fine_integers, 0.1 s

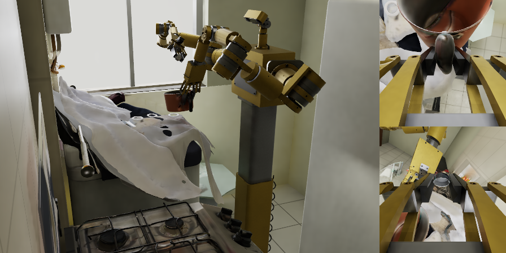R 360 -67 534, 23 94 -25, 82 -5 57, 27. L 341 1 334, 8 -44 -90, -99 -17 0, 25. Camera 936 1678 854, -32 -88 -34, -94 34 0
36003,-6718,53445,-12198,-18251,-15973,2706,34123,73,33400,21433,-18035,5050,2514

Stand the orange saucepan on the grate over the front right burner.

36309,-5871,50955,-13425,-18062,-14350,0,34123,73,33400,21416,-18043,5060,0
